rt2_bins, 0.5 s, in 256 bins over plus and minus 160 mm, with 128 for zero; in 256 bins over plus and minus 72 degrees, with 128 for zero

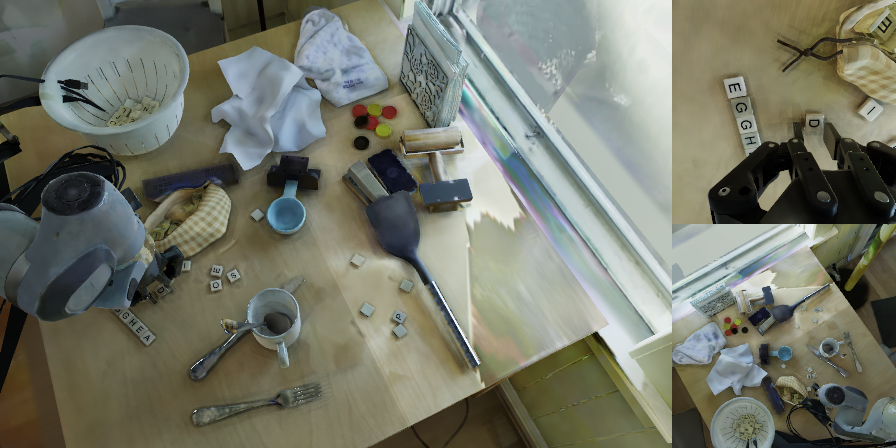R 436 190 20, 0 -1 -100, 99 -17 0, 29. Camera 393 -240 897, 35 29 -89, 65 -76 1

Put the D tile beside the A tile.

0 129 128 128 128 128 128 171
